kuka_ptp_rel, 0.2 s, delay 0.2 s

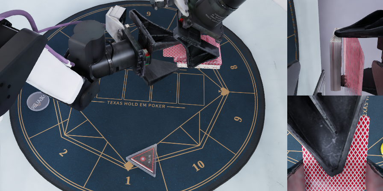R joints 25 123 114 -67 -31 -62, 388 -58 141, -2 56 -83, 100 2 -2, 63. L joints -27 122 54 63 33 -84, 391 -30 128, 49 -87 -7, 0 -8 100, 85. Camera -127 16 731, 56 2 -83, 4 -100 0

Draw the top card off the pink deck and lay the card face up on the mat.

R: GRIP(22.2)
L: PTP_REL {A1 1.64, A2 -1.70, A3 -1.06, A4 -0.13, A5 1.84, A6 -0.30}
L: GRIP(85.8)
